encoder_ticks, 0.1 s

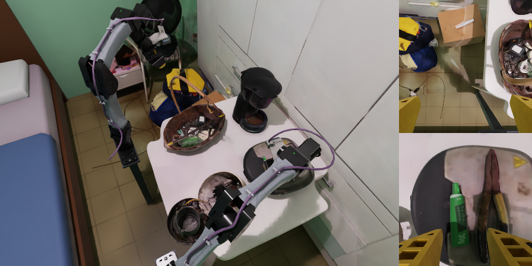R joints 12 133 130 -66 -24 -65, 499 -132 154, 23 47 -85, 97 -19 16, 43. L joints 41 91 108 -87 18 36, 274 483 299, 46 -1 -89, 2 -100 2, 93. Camera 43 -401 959, 26 53 -81, 90 -44 0
2187,3557,3526,1292,1775,1312,43,2511,3080,3282,1059,2250,2458,93

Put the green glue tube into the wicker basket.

2196,3592,3564,1264,1745,1293,42,2511,3080,3282,1059,2250,2458,93
